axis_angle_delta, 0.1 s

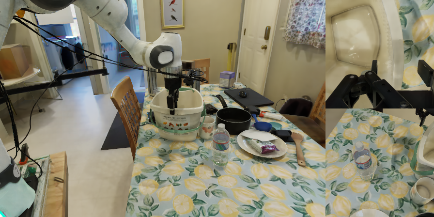R 640 206 200, 1 2 -100, -63 -78 -2, 60. Camera 286 -528 600, 34 84 -43, 91 -40 -6

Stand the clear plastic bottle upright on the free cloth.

position: 0.1 -0.5 5.6; rotation: 0.31 -0.05 -0.95 0.5; gripper: 6.3
